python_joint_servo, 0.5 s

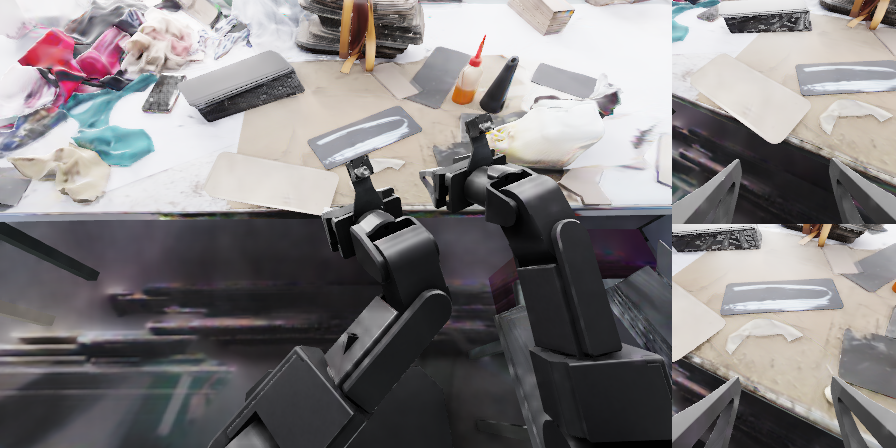R joints -5 13 3 -105 -19 16 52, 571 -172 138, 78 34 -52, 40 -92 0, 70. L joints 6 15 -46 90 -41 65 -69, 497 -1 138, 78 34 -53, 40 -92 0, 69. Torso joints 62. Base. Camera 221 22 553, 50 -1 -86, -2 -100 0
right.servo_j([-0.091, 0.223, 0.058, -1.835, -0.338, 0.271, 0.899])
right.gripper.move(0.070)
left.servo_j([0.101, 0.268, -0.801, 1.570, -0.715, 1.132, -1.201])
left.gripper.move(0.069)
torso.move(0.062)
base.move(0.000, 0.000, 0.000)

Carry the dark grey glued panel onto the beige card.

right.gripper.move(0.071)
left.gripper.move(0.070)
base.move(0.023, -0.008, 0.009)
